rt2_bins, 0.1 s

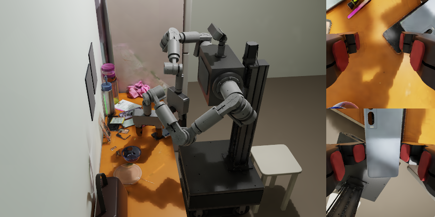R 251 -11 22, 5 -1 -100, 46 -89 3, 58. L 425 37 34, -5 -45 -89, -98 21 -5, 106. Camera 493 1561 1273, -8 -82 -56, -99 10 0

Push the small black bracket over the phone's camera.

0 128 128 128 128 128 128 140 128 125 130 128 128 128 1
